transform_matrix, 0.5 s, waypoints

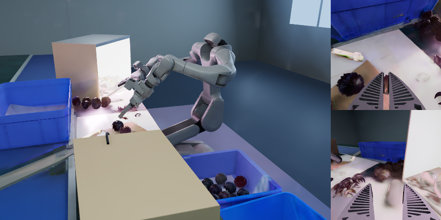R 539 -253 95, 84 43 -34, 45 -89 -1, 84. L 658 223 65, 56 -33 -76, -50 -86 0, 12. Camera 954 1751 657, -32 -88 -34, -94 34 0
right matrix: 0.310 0.453 0.836 0.539 0.151 -0.892 0.427 -0.253 0.939 -0.006 -0.345 0.095; gripper: 0.084
left matrix: 0.660 -0.504 0.558 0.658 -0.384 -0.864 -0.327 0.223 0.646 0.001 -0.763 0.065; gripper: 0.012

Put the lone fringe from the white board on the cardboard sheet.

right matrix: 0.310 0.453 0.836 0.539 0.150 -0.891 0.427 -0.253 0.939 -0.007 -0.344 0.095; gripper: 0.086
left matrix: 0.660 -0.505 0.556 0.643 -0.382 -0.863 -0.330 0.242 0.647 0.005 -0.763 0.044; gripper: 0.006
